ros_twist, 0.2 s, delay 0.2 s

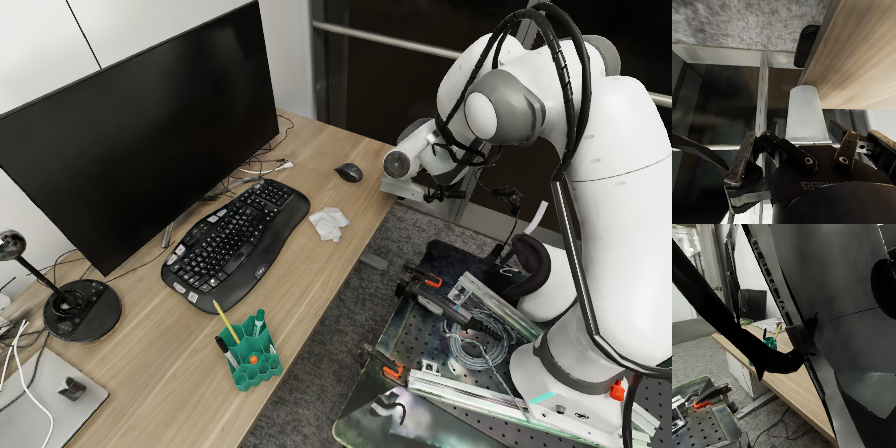R 527 -483 79, 14 -80 -58, 98 18 0, 88. Camera 235 444 837, 36 -55 -76, -84 -54 0

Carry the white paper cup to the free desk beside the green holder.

twist: {linear: {x: 0.003, y: -0.019, z: -0.015}, angular: {x: 0.00, y: 0.00, z: 0.00}}
gripper: {position: 0.088}
